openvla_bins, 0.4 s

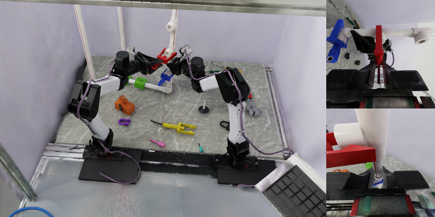R 38 -234 1505, -67 -58 47, 74 -48 47, 25. L -18 -218 1376, 80 -42 42, 4 -67 -74, 20. Camera 1165, -1 -68 -74

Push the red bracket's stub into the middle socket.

128 128 128 128 128 128 0 129 126 130 128 128 128 0
